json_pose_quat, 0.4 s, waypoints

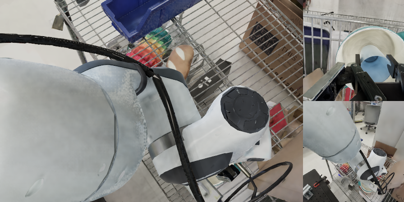R 586 -125 62, -1 1 -100, -17 99 1, 48. Camera 399 -193 825, 19 31 -93, 85 -53 0
{"arm": {"position": [0.586, -0.125, 0.062], "rotation": [0.003, 0.084, -0.996, -0.003], "gripper": 0.048}}

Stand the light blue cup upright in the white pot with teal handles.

{"arm": {"position": [0.590, -0.126, 0.048], "rotation": [0.001, 0.083, -0.997, -0.001], "gripper": 0.008}}
